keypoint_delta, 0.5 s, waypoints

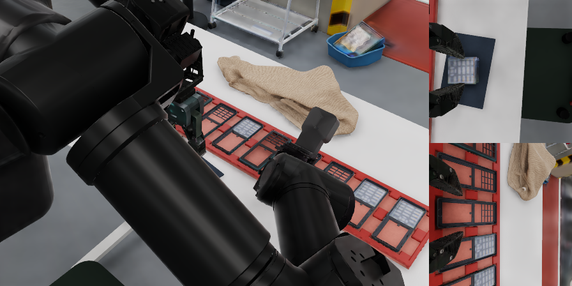R 218 738 684, 46 70 54, 76 0 -65, 66. L -68 731 767, 0 100 0, -79 0 61, 46. Camera 763, 0 67 74, 100 0 0

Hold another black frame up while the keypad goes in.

R498511502498500503504499497 L500500500504500497497500503
